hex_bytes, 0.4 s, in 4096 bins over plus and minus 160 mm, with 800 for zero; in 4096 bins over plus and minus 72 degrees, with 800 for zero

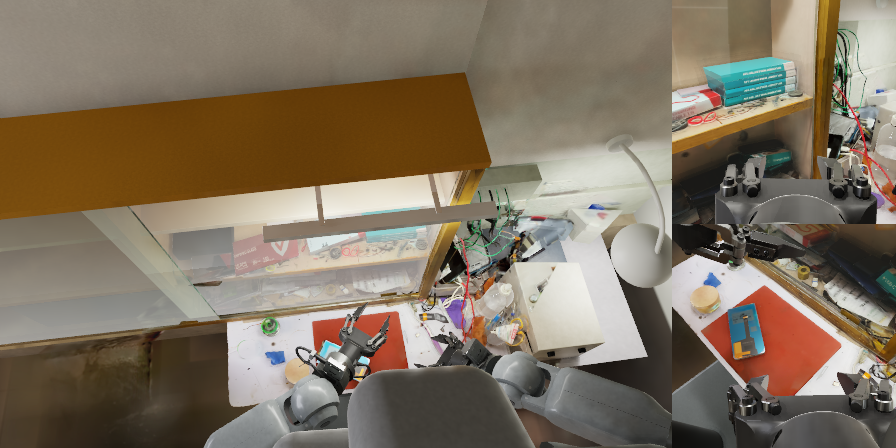R 197 1252 265, -46 82 34, 59 0 81, 79. L 79 1177 345, 48 37 79, 85 0 -52, 60. Camera 1423, -2 90 44, 100 2 0

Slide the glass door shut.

done
